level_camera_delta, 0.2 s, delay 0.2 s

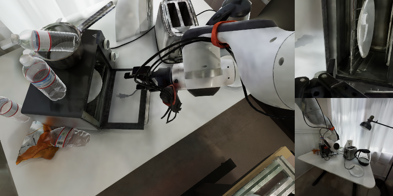R -59 625 315, -91 41 11, -41 -91 4, 88. Camera 783, 0 93 37, 100 0 0

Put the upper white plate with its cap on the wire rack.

R507489492499498502499
